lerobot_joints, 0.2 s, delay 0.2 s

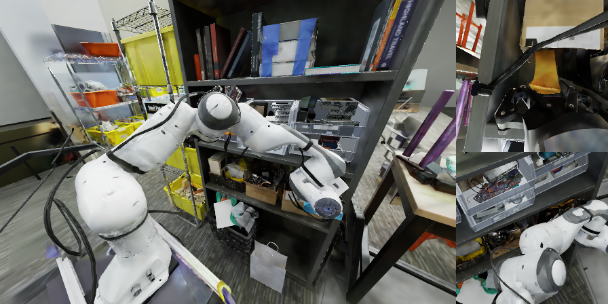R joints -8 60 -43 -95 131 113 -134, 667 -433 278, 90 9 -42, -13 99 -8, 78. Camera -49 -402 790, 71 52 -47, 56 -83 -6
{"j1.pos": -8.2, "j2.pos": 60.4, "j3.pos": -42.6, "j4.pos": -94.5, "j5.pos": 131.1, "j6.pos": 112.6, "j7.pos": -133.8, "grip.pos": 89}

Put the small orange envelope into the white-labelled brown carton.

{"j1.pos": -8.4, "j2.pos": 68.1, "j3.pos": -41.2, "j4.pos": -84.9, "j5.pos": 133.0, "j6.pos": 120.4, "j7.pos": -132.7, "grip.pos": 44}
